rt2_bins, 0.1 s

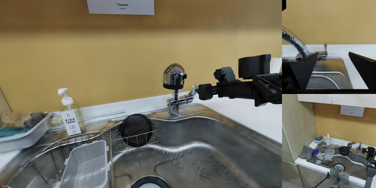R 695 -19 123, 98 3 -22, 3 -100 0, 86. Camera 295 373 276, 93 -19 -31, -22 -97 -7

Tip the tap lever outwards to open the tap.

0 132 127 128 128 128 128 0
